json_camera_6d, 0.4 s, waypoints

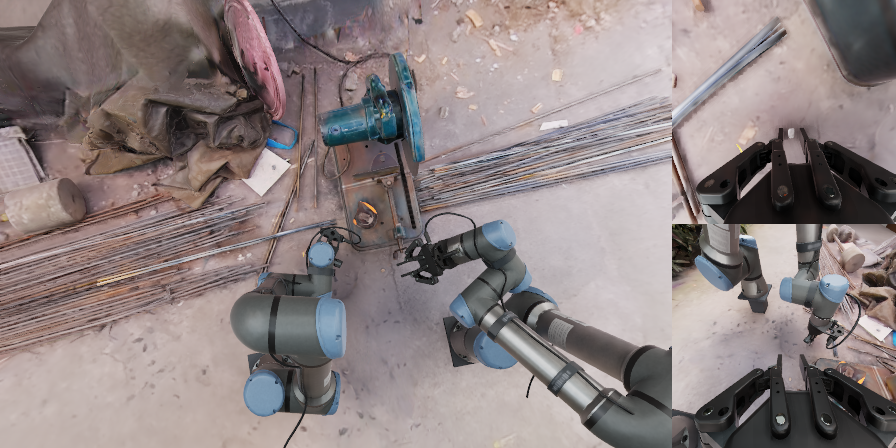R 198 132 1138, -67 35 66, -35 -93 14, 29. L -42 128 1452, 1 12 99, 92 38 -5, 27. Camera 1467, 0 -16 -99
{"right": {"position": [0.198, 0.132, 1.138], "rotation": [-0.659, 0.134, -0.740, -0.349, -0.926, 0.142], "gripper": 0.029}, "left": {"position": [-0.042, 0.128, 1.452], "rotation": [0.383, -0.917, 0.111, 0.924, 0.380, -0.054], "gripper": 0.027}}

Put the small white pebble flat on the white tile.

{"right": {"position": [0.197, 0.132, 1.138], "rotation": [-0.659, 0.134, -0.740, -0.348, -0.927, 0.142], "gripper": 0.029}, "left": {"position": [-0.041, 0.129, 1.450], "rotation": [0.383, -0.917, 0.110, 0.924, 0.379, -0.054], "gripper": 0.000}}
